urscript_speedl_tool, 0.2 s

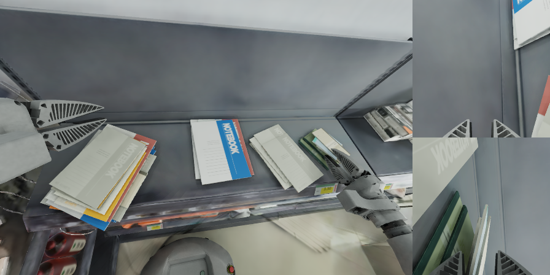R 534 478 262, -7 25 97, 4 -97 25, 29. L -201 299 227, 35 53 77, 10 80 -60, 18. Base. Camera 531, 11 84 53, 99 -13 0

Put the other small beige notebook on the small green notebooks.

speedl(in_tool([0.000, 0.000, 0.000, 0.00, 0.00, 0.00]), a=5) # right
rq_move(191) # right
speedl(in_tool([-0.076, 0.075, -0.064, -0.09, -0.06, 0.35]), a=5) # left
rq_move(217) # left
set_base([0.000, 0.000, 0.00])
